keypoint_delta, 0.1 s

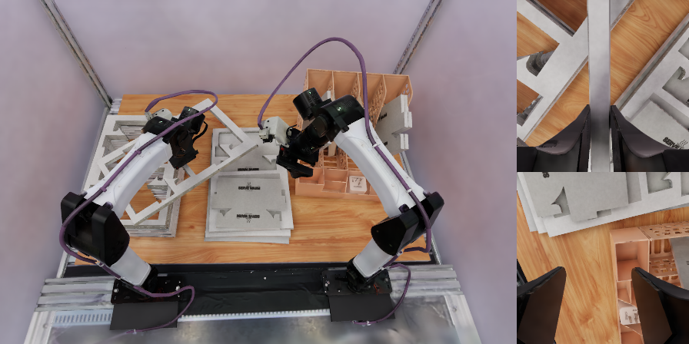R 110 685 413, -44 90 9, 17 -2 98, 62. L -220 755 466, -34 83 44, 78 -1 63, 13. Camera 936, 1 87 49, 100 -2 0

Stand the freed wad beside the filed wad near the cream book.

R495517497511497471485501482 L478501520438488468468486475
